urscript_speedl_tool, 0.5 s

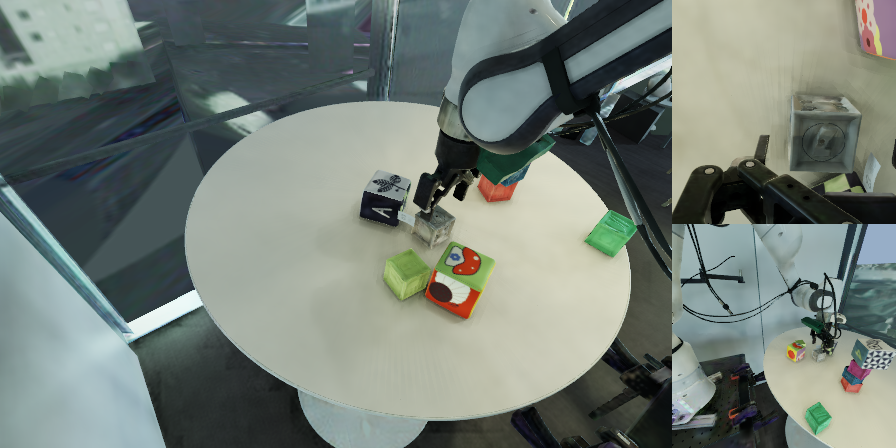R 195 443 474, 0 100 0, -78 0 -63, 87. Camera 523, 0 71 70, 100 0 0

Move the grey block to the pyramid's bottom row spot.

speedl(in_tool([-0.010, -0.001, 0.060, 0.00, 0.00, 0.07]), a=5)
rq_move(1)
